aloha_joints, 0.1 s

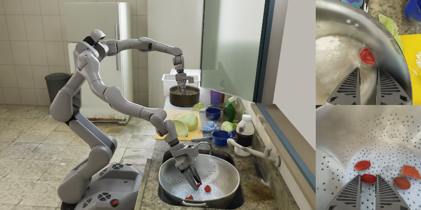R joints -7 -42 -28 -42 58 -47 -11, 675 -559 52, 50 -21 -84, -38 -93 0, 41. L joints -46 52 110 -65 -120 65 8, 592 301 186, 17 -22 -96, -9 -97 21, 50. Camera 604 -1763 920, -10 93 -34, 99 11 0
[-0.799, 0.900, 1.923, -1.135, -2.094, 1.138, 0.134, 0.42, -0.126, -0.726, -0.492, -0.740, 1.021, -0.826, -0.190, 0.34]

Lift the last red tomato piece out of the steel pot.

[-0.798, 0.905, 1.923, -1.137, -2.089, 1.137, 0.128, 0.43, -0.126, -0.726, -0.492, -0.740, 1.021, -0.826, -0.190, 0.35]
